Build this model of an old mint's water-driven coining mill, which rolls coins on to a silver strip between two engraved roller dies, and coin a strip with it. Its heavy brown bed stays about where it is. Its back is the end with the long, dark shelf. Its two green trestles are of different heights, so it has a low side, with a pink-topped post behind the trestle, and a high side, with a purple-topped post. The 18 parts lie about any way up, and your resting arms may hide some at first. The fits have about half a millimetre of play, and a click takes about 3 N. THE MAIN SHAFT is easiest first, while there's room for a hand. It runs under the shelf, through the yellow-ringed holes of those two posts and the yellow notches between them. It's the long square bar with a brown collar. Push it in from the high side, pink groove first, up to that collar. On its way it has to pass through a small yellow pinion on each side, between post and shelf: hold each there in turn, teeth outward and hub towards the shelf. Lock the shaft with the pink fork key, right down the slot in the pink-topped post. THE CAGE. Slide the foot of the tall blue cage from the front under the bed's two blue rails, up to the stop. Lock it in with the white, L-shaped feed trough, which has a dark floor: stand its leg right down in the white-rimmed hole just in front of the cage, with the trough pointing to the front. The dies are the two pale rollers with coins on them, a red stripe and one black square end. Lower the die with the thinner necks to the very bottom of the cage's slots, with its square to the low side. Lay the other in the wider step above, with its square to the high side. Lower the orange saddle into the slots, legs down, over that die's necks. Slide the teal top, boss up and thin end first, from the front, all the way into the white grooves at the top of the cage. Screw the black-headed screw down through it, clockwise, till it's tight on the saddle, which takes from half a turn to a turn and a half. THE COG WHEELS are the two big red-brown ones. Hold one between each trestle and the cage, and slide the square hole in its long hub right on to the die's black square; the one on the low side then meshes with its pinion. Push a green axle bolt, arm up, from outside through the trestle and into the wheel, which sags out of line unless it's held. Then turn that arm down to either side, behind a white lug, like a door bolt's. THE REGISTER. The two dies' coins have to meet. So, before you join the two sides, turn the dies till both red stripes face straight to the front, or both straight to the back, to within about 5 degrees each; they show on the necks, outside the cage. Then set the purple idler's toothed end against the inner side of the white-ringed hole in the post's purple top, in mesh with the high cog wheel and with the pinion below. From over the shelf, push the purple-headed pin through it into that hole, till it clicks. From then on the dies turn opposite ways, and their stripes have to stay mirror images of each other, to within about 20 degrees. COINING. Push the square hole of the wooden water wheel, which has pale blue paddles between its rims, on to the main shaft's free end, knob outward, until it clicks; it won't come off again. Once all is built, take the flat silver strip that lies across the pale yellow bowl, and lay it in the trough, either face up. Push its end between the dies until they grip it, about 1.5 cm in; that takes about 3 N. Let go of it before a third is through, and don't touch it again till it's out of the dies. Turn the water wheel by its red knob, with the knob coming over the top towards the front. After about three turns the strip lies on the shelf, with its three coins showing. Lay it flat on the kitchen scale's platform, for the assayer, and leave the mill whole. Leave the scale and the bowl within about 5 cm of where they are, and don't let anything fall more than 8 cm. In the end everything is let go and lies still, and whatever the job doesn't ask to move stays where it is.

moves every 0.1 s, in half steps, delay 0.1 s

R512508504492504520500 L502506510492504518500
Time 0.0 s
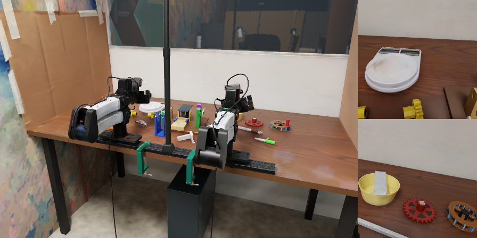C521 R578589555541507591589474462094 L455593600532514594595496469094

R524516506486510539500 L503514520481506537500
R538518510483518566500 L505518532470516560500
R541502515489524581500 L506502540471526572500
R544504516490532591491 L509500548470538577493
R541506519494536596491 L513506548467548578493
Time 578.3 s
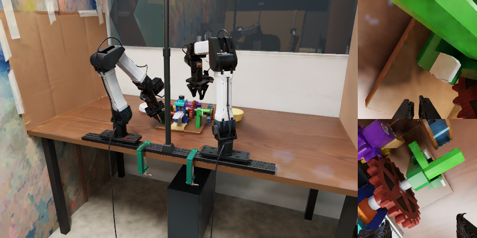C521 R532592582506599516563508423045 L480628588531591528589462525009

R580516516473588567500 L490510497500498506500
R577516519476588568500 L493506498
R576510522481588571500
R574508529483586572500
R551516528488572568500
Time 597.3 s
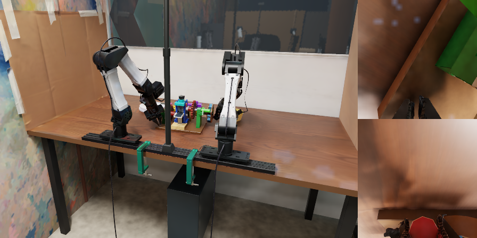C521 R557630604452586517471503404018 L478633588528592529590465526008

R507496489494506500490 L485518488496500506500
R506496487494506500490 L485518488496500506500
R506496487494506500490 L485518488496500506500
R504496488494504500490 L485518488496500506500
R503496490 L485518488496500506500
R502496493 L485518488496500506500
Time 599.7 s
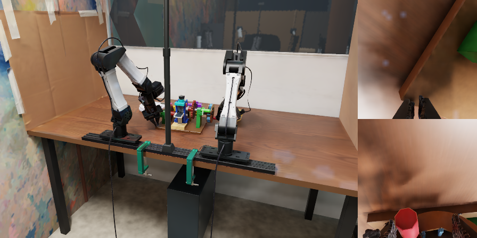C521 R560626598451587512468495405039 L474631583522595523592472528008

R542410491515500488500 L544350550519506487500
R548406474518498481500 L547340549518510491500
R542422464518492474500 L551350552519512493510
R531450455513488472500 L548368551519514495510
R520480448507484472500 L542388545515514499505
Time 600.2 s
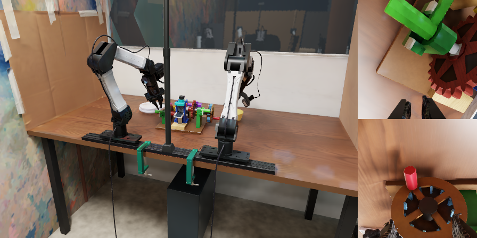C521 R569606593459589521468507405039 L479607588524594524592471525015

R512500462501488478500 L530418536515512499500
R516498462503488478500 L536418542515514501511
R517494458504486475500 L539414543515518505511
R518488451504484471500 L551402554517522505505
R522478443505482466500 L561420563517526507509
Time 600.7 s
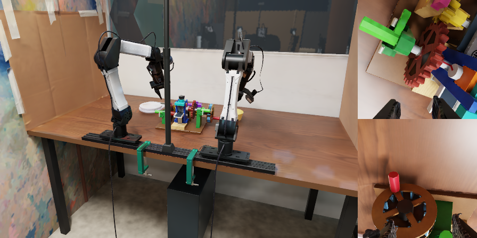C521 R571602583471593521478515403039 L485594593521595522595475518028

R526476435505480462500 L568440569519530510509
R524486449502484470500 L555462557516526509500
R524490455500486470500 L549482554516526509511
R522496456498486471500 L552492556516526509511
R521492448498486471500 L561504563515530512505
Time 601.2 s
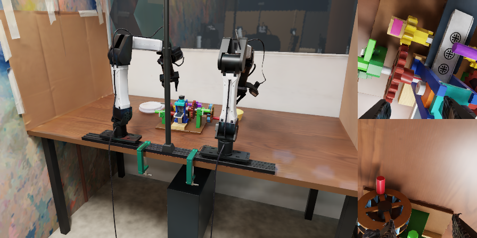C521 R575595571487596523492522403039 L496591603517596521598482502045

R519494463498488477500 L548498551515524507500
R520494467498490477500 L552492556515524507500
R520498467496490478500 L561484563516526509500
R520496461496490476500 L568488569515530512500
R516498475496492482500 L548492551513524508500
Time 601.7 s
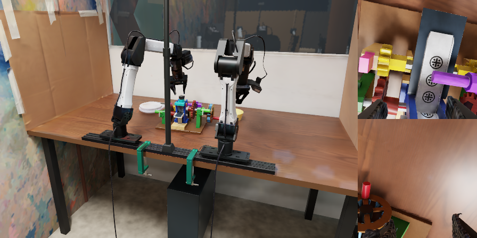C521 R577591562500597523503523403039 L507596612511597520599492488047

R515502482495494485500 L539494543513520506500
R514508486494496489500 L536492540514518503500
R512506485496496489500 L538494541514516503500
R510504488497498491500 L532498535511514502500
R508506493497498492500 L526490531511512500500
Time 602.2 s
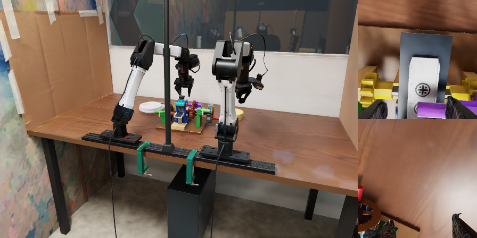C521 R579588557507597523509523403039 L513602617507598520597498477047

R508510499496500495500 L520486525510508498500
R505514502 L517486524512506498500
R506514504 L516490522511506496500
R504514505 L516494522511506496500
R504514505 L513498519509506497500
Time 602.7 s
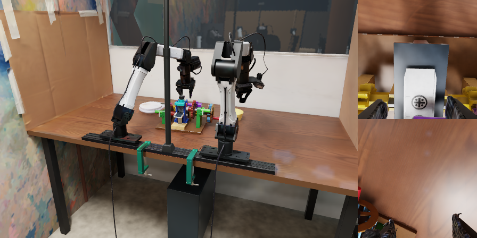C521 R579588556509597523511522403039 L515604619507598521597499474047

R504512505 L509506514508504499500
R505510507 L506506511506504500500
R502508506 L503502509505504502500
R501504504 L506496511506504500500
L506494511506502500500
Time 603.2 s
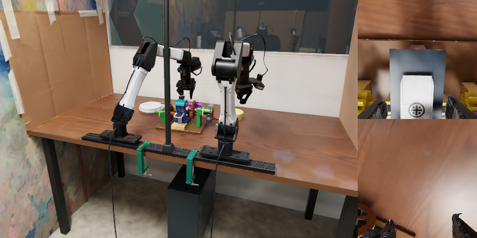C521 R580589556510597522510521403039 L516605620507597522596499473047

L506492511506502500500
L506494511506502500500
L506494511506502500500
L505494509
L504492505
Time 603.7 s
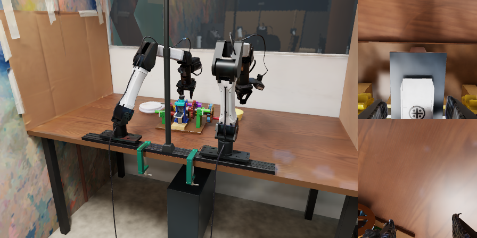C521 R580590556510597521510520403039 L516605621507597523596500473047

L504492505
L504494505
L506494504
L503494503
L503494503
L503496501
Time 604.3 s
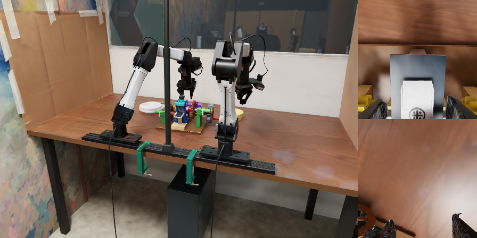C521 R580590556510597521510520403039 L516605621507597524596500472047

L503496501
hold
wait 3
L497516497
L496532495
L490534491
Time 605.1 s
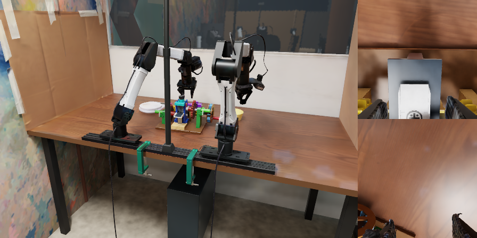C521 R580590556510597521510520403039 L518605623509596526596499472047

L483540483494500506500
L487536488496500506500
L487536488496500506500
L487536488496500506500
L485534488494500506500
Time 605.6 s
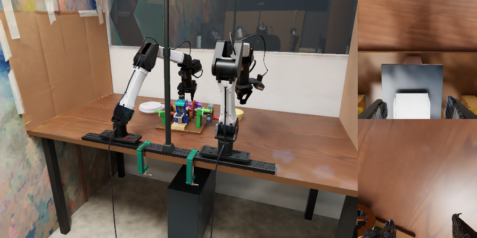C521 R580590556510597521510520403039 L518609622509596526596499472047

L485534488494500506500
L487538488496500506500
L485536488496500506500
L484534486496500506500
L488530490495500504500
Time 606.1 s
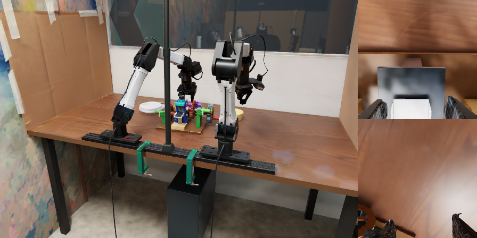C521 R580590556510597521510520403039 L518612623509596527596498472047

L488526490495500504500
L488522490496500506500
L485524488494500506500
L485524488496500506500
L487522488496500506500
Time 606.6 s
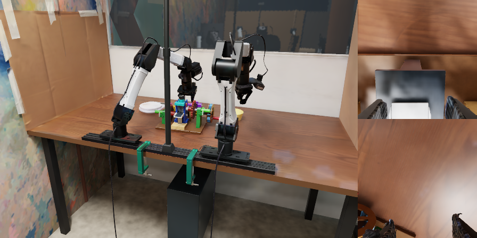C521 R580589556510597521510521403039 L518613623510596527596498472047

L485522488496500506500
L488514490495500504500
L494508494
L497504497
L497502497
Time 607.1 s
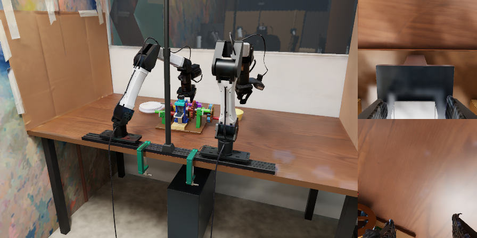C521 R580589556510597521510521403039 L517615622508596525596500472047

L497502497
hold
hold
L499500498500500500460
L499500498500500500460
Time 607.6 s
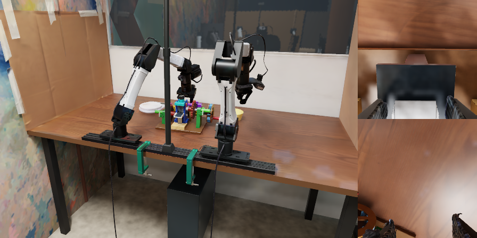C521 R580589556510597521510521403039 L516615621507596525596500472040

L499500498500500500468
L499500498500500500468
L499500498500500500468
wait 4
L501500515
L503498531
L509498542
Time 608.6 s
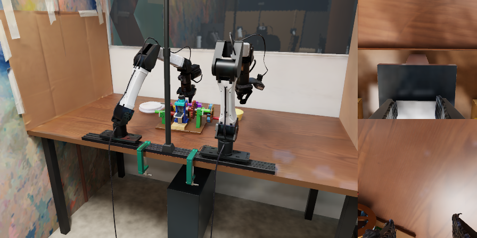C521 R580589556510597522510521403039 L516615621507597525596500472033

L513496553
L515492565505498496490
L516488573509496495490
L515484571511496494490
L515478571513498495490
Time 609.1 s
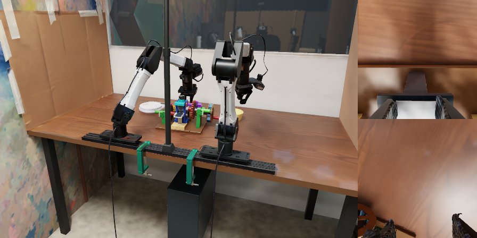C521 R580589556510597522510521403039 L518615628507597525596500471033

L516472573519498493490
L516466575523498492490
L517458570527498492490
L517452570529498492490
L512438557531498491490
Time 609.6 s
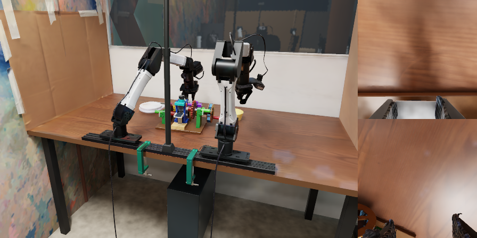C521 R580589556510597522510521403039 L522613636511594532596499471033

L510424545533498490490
L495404546528496494490
L480384545522496496490
L463382552516498496490
L450388567513498495490
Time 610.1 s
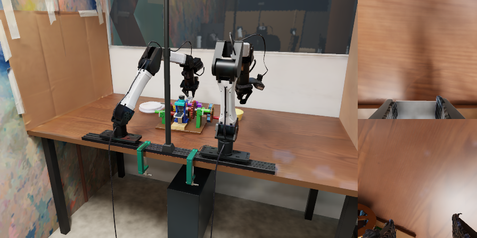C521 R580589556510597522510521403039 L522606641511591540595502470033

L431424568508498497490
L429450568506502498490
L431474557502504499490
L434482554499506498490
L436488553497506499490
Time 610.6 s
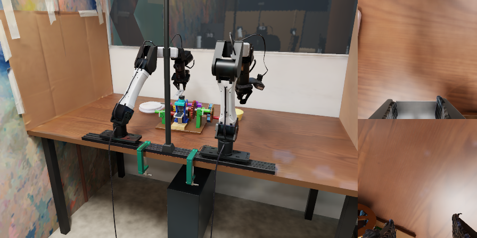C521 R580589556510597522510521403039 L507600651507592539596505472033

L434494552496506499490
L435500555497506497490
L434506558497506497490
L433508556495506498490
L433506556497506497490
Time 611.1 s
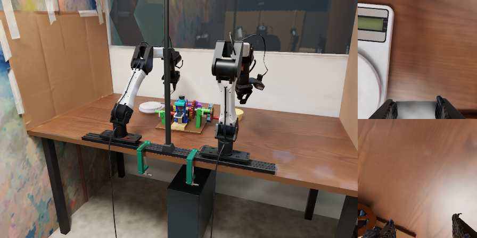C521 R580589556510597522510521403039 L491603659505594533596505471033

L434506558497508497490
L433504556498508494490
L434508558498508494490
L433512556498506494490
L437514555500506494490
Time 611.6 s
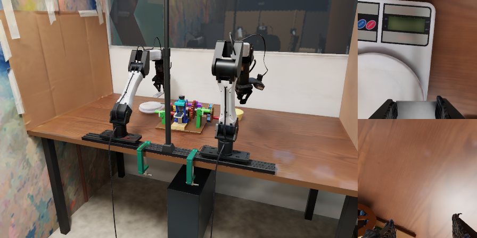C521 R580589556510597522510521403039 L476608667505596526595503469033

L460506542502506493490
L472512534504506494490
L482514532504506494490
L481520530504504494490
L476528528502502495490
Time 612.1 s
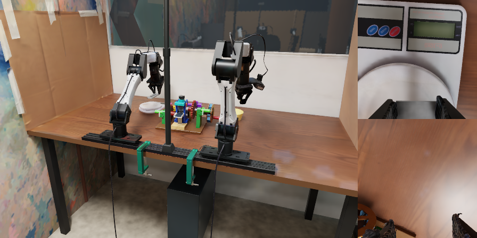C521 R580589556510597522510521403039 L468613672507597523594502467033

L476522528504500494490
L482514519
L488516513
L494520513
L493522511
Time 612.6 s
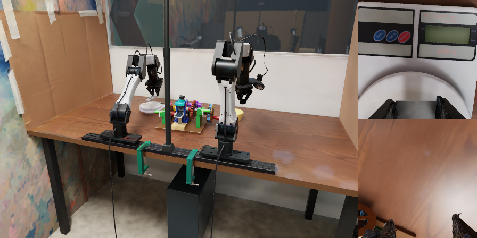C521 R580589556510597522510521403039 L465617675508597524594501467033

L491520512
L491520512
L490514512
L490508514
L491502512
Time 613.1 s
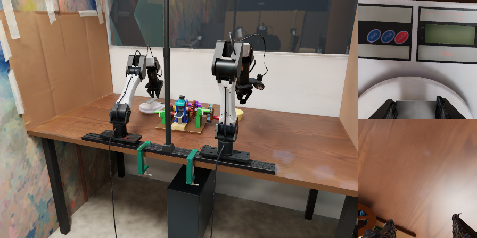C521 R580589556510597522510521403039 L465621675508597523594501466033

L492498513
L492498513
L492498513
L494498513
L498498511
L502494510
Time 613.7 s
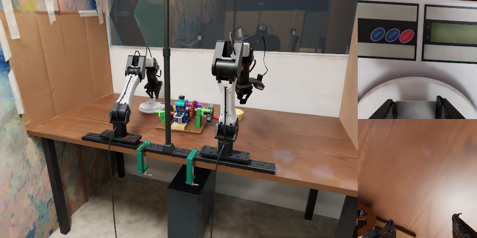C521 R580589556510597522510521403039 L464622675508597523594500467033

L503490509
L502490506
L501494504
hold
hold
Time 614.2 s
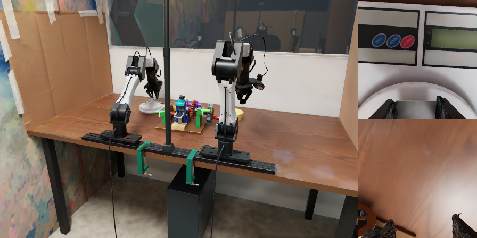C521 R580589556510597522510521403039 L464622676509597524594499467033

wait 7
L495506498
L492516496
L491518493
L489522483494500502490
L491514486
L493514488
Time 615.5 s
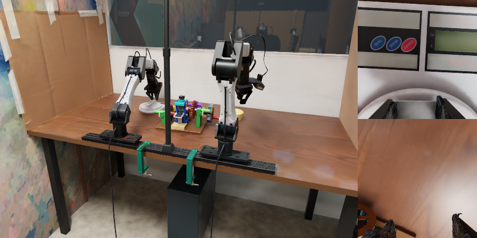C521 R580589556510597522510521403039 L464625677509596525594500466033

L493508488
L494504489496500501490
L494504489
L495506493
L495508493500500500490
L495508493
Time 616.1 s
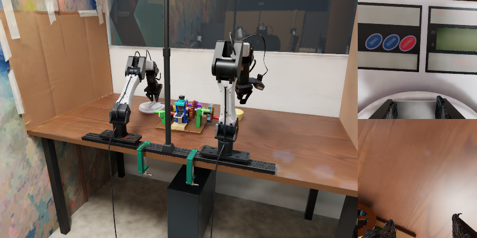C521 R580589556510597522510521403039 L463627677509596525594500466033

L494510489
L493510488
L493510488
L493510488
L493510488
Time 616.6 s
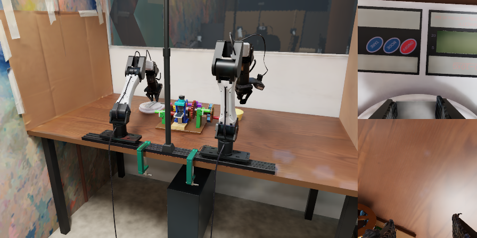C521 R580589556510597522510521403039 L464627677510596526594500466033

L494510489
L494510489
L495510491
L495508491
L495508493
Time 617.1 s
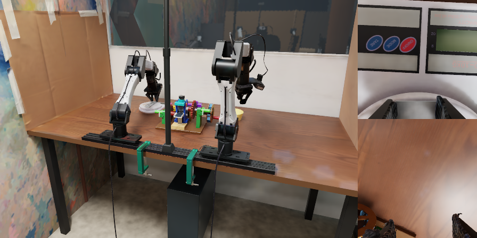C521 R580589556510597522510521403039 L463627677510596526594500466033

L496508495
L496508495
L497506497
L497508497
L497506499
L497506499
L497506499
L497506499
L499506498
L499506498
L499506498
L499506498
L499506498
L499504498
L499504498
L500504500498500501518
L499504498498500501518
L500504500498500501516
L499504503
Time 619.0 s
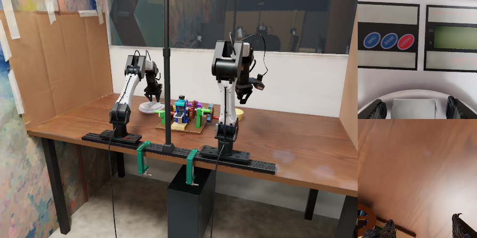C521 R580589556510597522510521403039 L464627676511596525594499466049

L497504503
L497504503
L496480501
L494458502503498501500
L499434503
L504410505508500499500
L505374502514500497500
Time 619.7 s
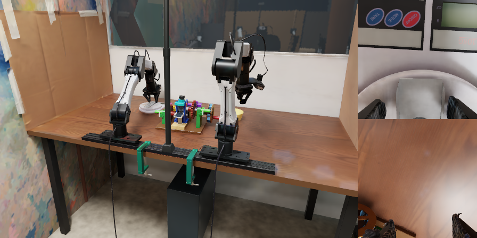C521 R580589556510597522510521403039 L461627671508598517594498467050

L503344508524500496500
L492350490526498495500
L496358501530498495500
L490358489532498495500
L490380484530498495500
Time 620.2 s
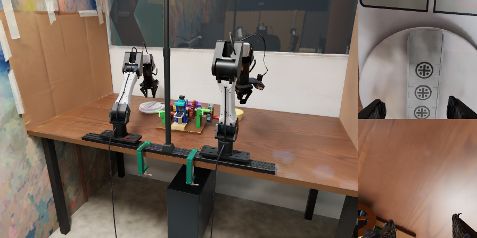C521 R580589556510597522510521403039 L457616666506599514595499469050

L482396462525496497500
L475398456527494499500
L472396451527494499500
L485402476526496497500
L489408481526496497500
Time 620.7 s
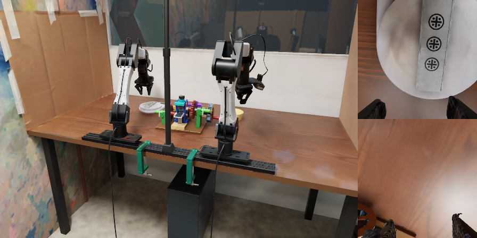C521 R580589556510597522510521403039 L450608654504598518596501472050

L491420482525496497500
L491422476523496498500
L491418486525496497500
L495418491526496497500
L498424494525498497500
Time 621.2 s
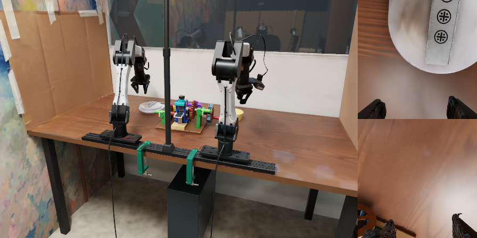C521 R580589556510597522510521403039 L446605647503598519597502475050

L501428497525498497500
L502430499524498496500
L502430499524498496500
L500428500524498496500
L503430503525498497500
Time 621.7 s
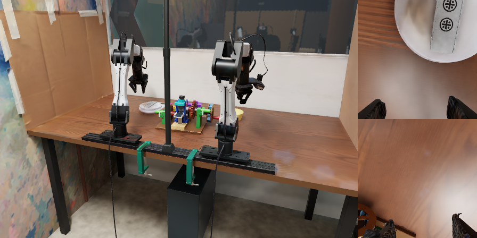C521 R580589556510597522510521403039 L444603644502598520597502477050

L507432508525498497500
L510436511522500496500
L511436513522500496500
L511436513522500496500
L511436513522500496500
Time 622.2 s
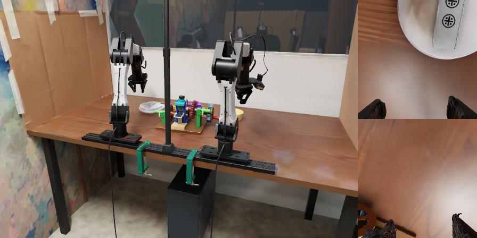C521 R580589556510597522510521403039 L443602643502598521597503478050

L511442513522500496500
L510456509516500496500
L510476505508500497500
L508494504
L506498504
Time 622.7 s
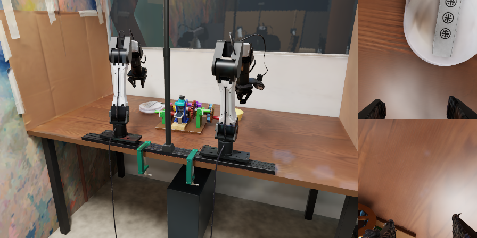C521 R580589556510597522510521403039 L443595644503595530598504479050

L503498503
L503498503
L503498503
L503500503
hold
hold
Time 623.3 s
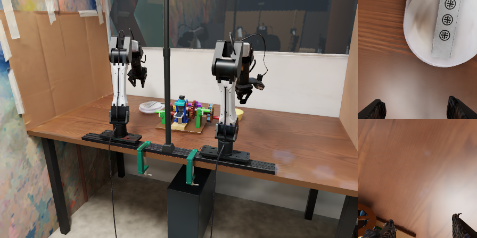C521 R580589556510597522510521403039 L443594644503595530598504479050

hold
hold
hold
hold
hold
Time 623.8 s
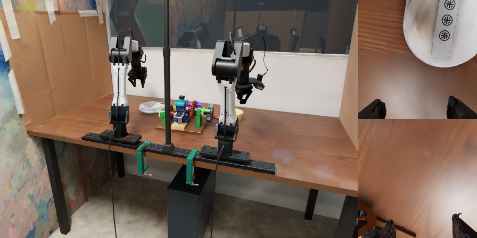C521 R580589556510597522510521403039 L443594645503595530598504479050

hold
hold
hold
hold
hold
